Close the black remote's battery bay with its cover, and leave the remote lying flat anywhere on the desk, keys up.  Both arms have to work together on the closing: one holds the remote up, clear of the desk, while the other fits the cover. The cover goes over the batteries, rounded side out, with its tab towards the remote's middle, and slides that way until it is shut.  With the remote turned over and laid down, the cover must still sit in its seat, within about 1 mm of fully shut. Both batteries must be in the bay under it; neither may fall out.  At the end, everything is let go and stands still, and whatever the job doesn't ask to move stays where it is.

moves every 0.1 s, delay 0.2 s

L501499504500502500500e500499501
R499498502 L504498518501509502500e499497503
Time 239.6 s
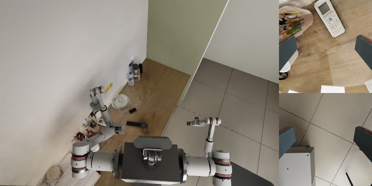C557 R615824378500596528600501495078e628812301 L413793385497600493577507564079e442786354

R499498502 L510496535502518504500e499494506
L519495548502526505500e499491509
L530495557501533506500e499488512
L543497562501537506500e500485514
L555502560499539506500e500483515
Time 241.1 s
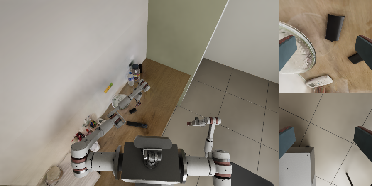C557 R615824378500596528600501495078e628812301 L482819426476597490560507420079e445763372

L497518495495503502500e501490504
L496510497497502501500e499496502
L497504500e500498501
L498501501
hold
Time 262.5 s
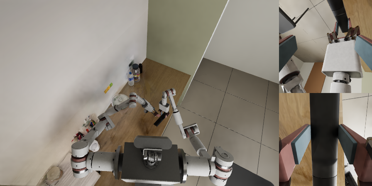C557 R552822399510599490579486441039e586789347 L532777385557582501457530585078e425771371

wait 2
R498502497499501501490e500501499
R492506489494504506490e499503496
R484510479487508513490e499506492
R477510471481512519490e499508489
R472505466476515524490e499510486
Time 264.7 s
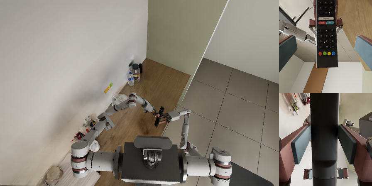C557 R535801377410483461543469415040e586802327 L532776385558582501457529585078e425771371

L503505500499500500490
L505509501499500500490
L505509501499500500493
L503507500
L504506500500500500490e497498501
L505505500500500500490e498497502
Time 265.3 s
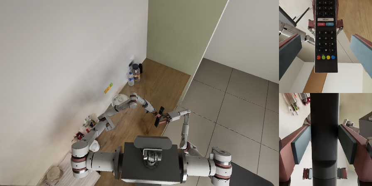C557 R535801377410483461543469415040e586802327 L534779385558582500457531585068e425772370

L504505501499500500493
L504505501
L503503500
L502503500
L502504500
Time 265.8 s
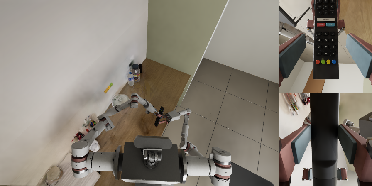C557 R535801377410483461543469415040e586802327 L536782385558582499457531585058e425772370

L502504500
L503503500
L502502500
L501502500
L502503500
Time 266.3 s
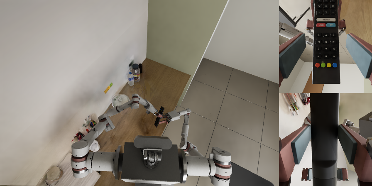C557 R535801377410483461543469415040e586802327 L537783385558582499457532585058e425773370

L502503500
L501502500
L501502500
L502502500
hold
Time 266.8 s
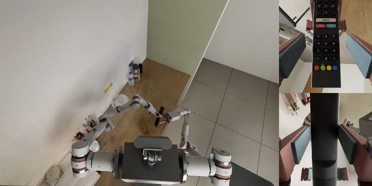C557 R535801377410483461543469415040e586802327 L538785385558582499457532585058e426773369

L501502500
L501502500
L501502500
L501502500
L501502500
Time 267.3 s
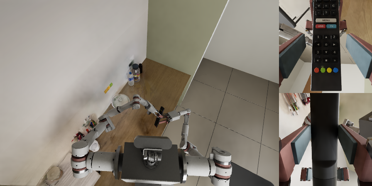C557 R535801377410483461543469415040e586802327 L539786385558582499457532585058e426774369

L502502500
L502502500
hold
L500501500500500500460
L500500500500500500460
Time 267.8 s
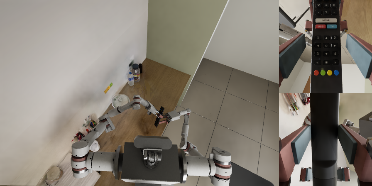C557 R535801377410483461543469415040e586802327 L540786385558582499457532585058e426774369

L500500500500500500460
L500500500500500500461
L500500500500500500461
L500500500500500500461
hold
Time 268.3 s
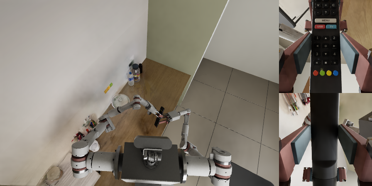C557 R535801377410483461543469415040e586802327 L540787385558582499457531585040e426774369

hold
hold
hold
R499500500500500500539
R499500500500500500539
R500500500500500500534
R500500500500500500515
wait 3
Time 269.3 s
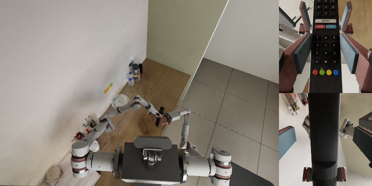C557 R535801377410483461543469415077e586802327 L540787385558582499457531585040e426775368

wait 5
L494509500497497503490e500502499
L477531497489492510490e498507495
L456555490480486518490e495513491
L437570482473480525490e493518487
L423571471470478531490e492520484
L418562461469478534490e493520483
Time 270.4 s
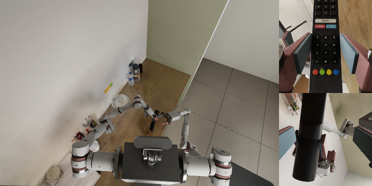C557 R535801377410483461543469415077e586802327 L525804382540591488437537568040e425778366

L420548457472480533490e492520483
L429533459477484530490e492517484
L446519467482489524490e495513487
L468509481489494514490e498508492
L489504493496498505490e499503497
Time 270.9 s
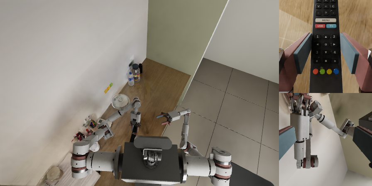C557 R535801377410483461543469415077e586802327 L483830363493586449403507525040e421788358

L498501499
hold
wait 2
L501503500
L501505500
L501505500
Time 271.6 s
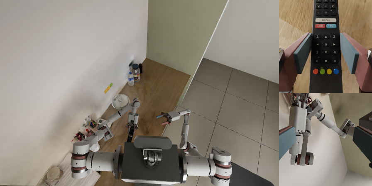C557 R535801377410483461543469415077e586802327 L477832360488581443402500521040e421790356

L501505500
L500505500
L500504500501501499490
L501503500e504505495
L500503500e505505495
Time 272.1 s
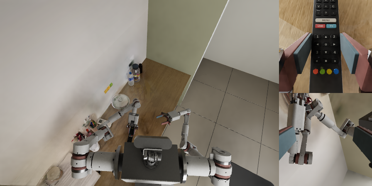C557 R535801377410483461543469415077e586802327 L478835360488582444402500521040e421790356

L501503499
L500503499
L500503500
L500502500
L500502500
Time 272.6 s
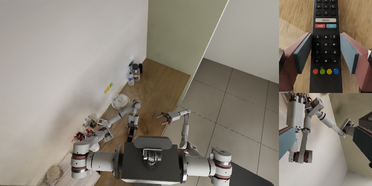C557 R535801377410483461543469415077e586802327 L478836360488582444402500521040e421791354

L500502500
L500502500
L500503500
L500503500
L500502500
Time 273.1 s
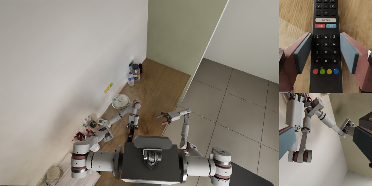C557 R535801377410483461543469415077e586802327 L478837360488582444402500521040e421792354

L500502500e504503496
L500502500e504504496
hold
hold
hold
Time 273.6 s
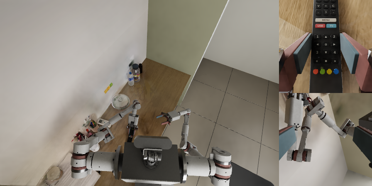C557 R535801377410483461543469415077e586802327 L478839360488582444402500522040e422793353

hold
hold
L500500500500500500521
L500501500500500500521
L500501500500500500518
L500500500500500500505
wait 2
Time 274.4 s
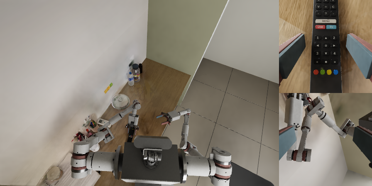C557 R535801377410483461543469415077e586802327 L477839360488582444402500522059e422792353

hold
L500495503
L501490506
L501488508
L501493505
L501492502
L500487502
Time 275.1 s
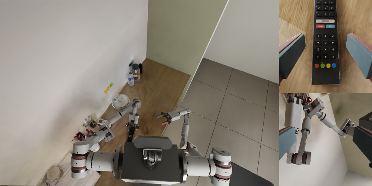C557 R535801377410483461543469415077e586802327 L478836362488582444402500522059e423791354

L501486502
L501492501
L501492501
L500488500
L500486500
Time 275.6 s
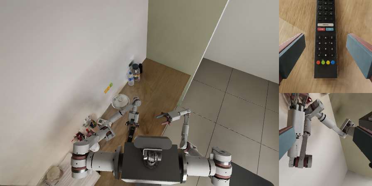C557 R535801377410483461543469415077e586802327 L478830363488582444402500522059e424789356

L500491500
L501497501e497496504
Le496496504
hold
hold
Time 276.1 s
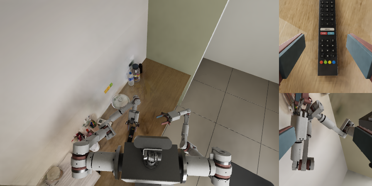C557 R535801377410483461543469415077e586802327 L479826363488582444402501522059e425788357

hold
hold
hold
hold
hold
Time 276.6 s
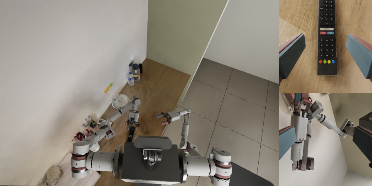C557 R535801377410483461543469415077e586802327 L479825363488582444402501522059e424788358

hold
hold
hold
hold
hold
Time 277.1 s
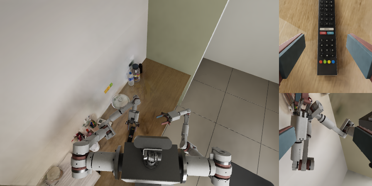C557 R535801377410483461543469415077e586802327 L479826363488582444402501522059e424788358

hold
hold
hold
hold
hold
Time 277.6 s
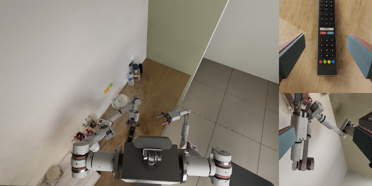C557 R535801377410483461543469415077e586802327 L479826363488582444402501522059e424788358

done
